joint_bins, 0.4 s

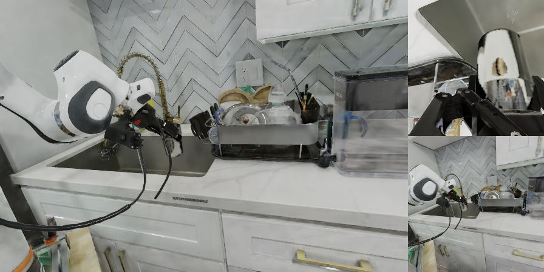R joints 14 -32 -10 -171 -28 184 19, 448 99 111, 66 16 -73, -22 98 2, 68. Camera 181 -490 323, 52 78 -33, 80 -59 -12

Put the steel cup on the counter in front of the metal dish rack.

110 135 124 135 116 128 138 82
